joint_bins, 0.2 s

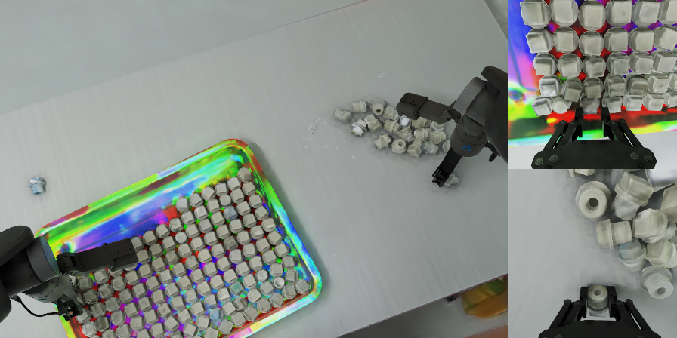R joints 76 38 -115 -47 49 46 47, 459 -398 17, -9 -1 -100, 64 -76 -5, 23. L joints -74 67 108 -103 -24 47 -44, 334 311 53, 0 0 -100, -97 -25 0, 21. Camera 108 33 1162, 35 -6 -94, -17 -99 0

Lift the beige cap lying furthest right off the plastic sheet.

128 128 128 128 128 128 128 0 116 133 127 121 133 132 113 73
